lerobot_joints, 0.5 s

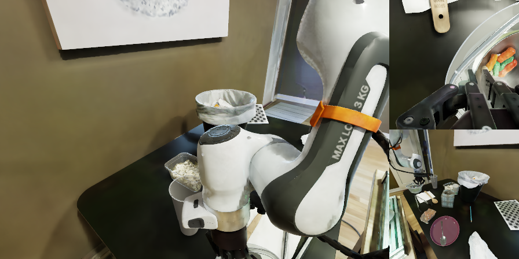R joints 29 32 17 -130 -5 154 -38, 317 384 63, -16 1 -99, -98 7 16, 14. Camera 209 603 553, 63 -63 -46, -72 -69 -3
{"j1.pos": 28.9, "j2.pos": 31.5, "j3.pos": 17.4, "j4.pos": -130.3, "j5.pos": -4.9, "j6.pos": 154.2, "j7.pos": -38.0, "grip.pos": 16}

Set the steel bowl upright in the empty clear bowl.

{"j1.pos": 22.7, "j2.pos": 12.9, "j3.pos": 19.4, "j4.pos": -138.8, "j5.pos": -1.7, "j6.pos": 141.4, "j7.pos": -40.1, "grip.pos": 29}
